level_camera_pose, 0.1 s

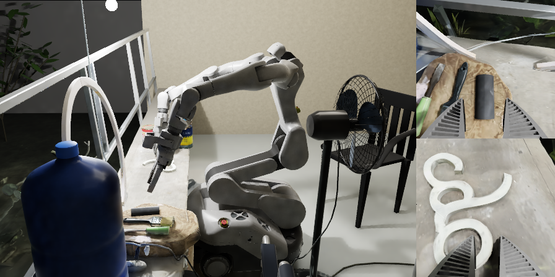R -296 851 2084, -8 88 -46, -99 0 17, 38. L -230 686 1340, -40 91 -6, -15 0 99, 65. Camera 877, 0 34 94, 100 0 0
R426713771492588454401500517038 L442672585460591494485500599065

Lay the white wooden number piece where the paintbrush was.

R426713771492588454401500517042 L442672585460591494485500599066
